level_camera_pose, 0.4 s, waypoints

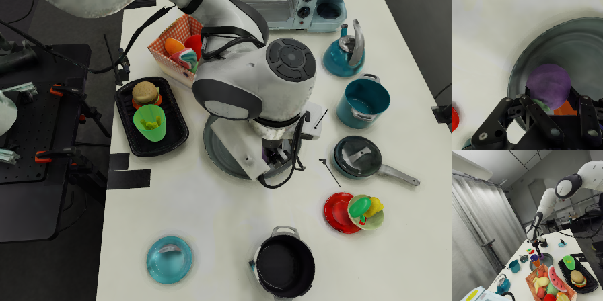R 82 632 319, -1 99 10, -58 -9 81, 59. Camera 692, 0 89 45, 100 0 0
R521658330499599510442491581059

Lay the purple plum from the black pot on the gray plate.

R519658331499599510438492578020
